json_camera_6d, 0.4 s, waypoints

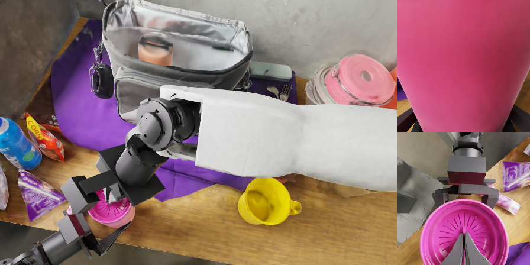R -153 118 445, -54 64 54, -62 -74 25, 2. L -179 173 549, 76 -42 49, 59 76 -26, 71. Camera 643, 16 -44 -88
{"right": {"position": [-0.153, 0.118, 0.445], "rotation": [-0.561, 0.203, -0.802, -0.623, -0.742, 0.248], "gripper": 0.002}, "left": {"position": [-0.179, 0.173, 0.549], "rotation": [0.267, -0.486, -0.832, 0.592, 0.764, -0.256], "gripper": 0.071}}

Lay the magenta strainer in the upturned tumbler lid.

{"right": {"position": [-0.145, 0.103, 0.415], "rotation": [-0.566, 0.199, -0.800, -0.620, -0.743, 0.254], "gripper": 0.000}, "left": {"position": [-0.179, 0.173, 0.549], "rotation": [0.268, -0.486, -0.832, 0.592, 0.764, -0.256], "gripper": 0.031}}
